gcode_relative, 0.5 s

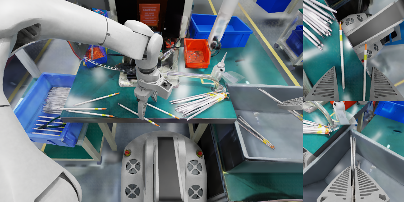R 442 -496 57, 43 30 -85, 57 -82 0, 8. L 439 91 36, 0 0 -100, -86 51 0, 102. Camera 23 76 660, 59 0 -81, 0 -100 0

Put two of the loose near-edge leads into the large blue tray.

T1 G91 G1 X0.0 Y0.0 Z0.0 A0.0 B0.0 C0.0 S0.0
T2 G91 G1 X-0.5 Y-1.8 Z-9.6 A-0.1 B0.1 C-0.2 S102.5
